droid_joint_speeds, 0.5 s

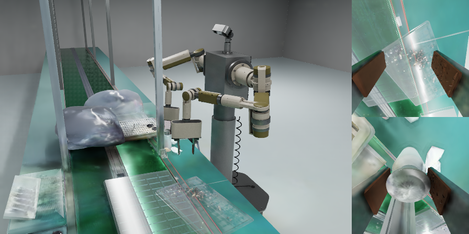R joints -22 67 -113 -116 -85 40, 353 -109 134, 7 8 -99, -77 64 0, 48. L joints 6 35 -118 -84 87 42, 401 341 208, 0 0 -100, -97 25 -1, 66. Camera 944 1678 924, -32 -88 -34, -94 34 0

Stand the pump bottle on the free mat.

[0.15, 0.27, -0.12, 0.06, -0.39, 0.17, 0.70, 0.00, 0.00, 0.00, 0.00, 0.00, 0.00, 0.22]
